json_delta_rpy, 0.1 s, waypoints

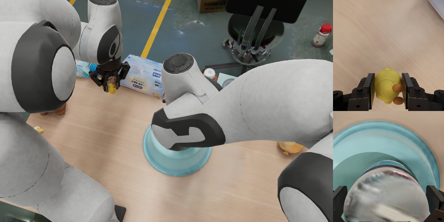R 311 38 139, 1 -10 -99, -99 -12 0, 81. L 410 322 150, -12 6 -99, 65 -75 -12, 28. Camera -109 -14 968, 49 13 -86, 26 -97 0

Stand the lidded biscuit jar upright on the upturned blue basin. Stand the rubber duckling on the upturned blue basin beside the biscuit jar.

{"right": {"position": {"x": -0.9, "y": -0.7, "z": 0.2}, "rotation": {"roll": 0.1, "pitch": 0.4, "yaw": 0.1}, "grip": 1.00}, "left": {"position": {"x": -0.1, "y": -0.9, "z": 0.5}, "rotation": {"roll": 0.0, "pitch": 0.1, "yaw": 0.1}, "grip": 0.00}}
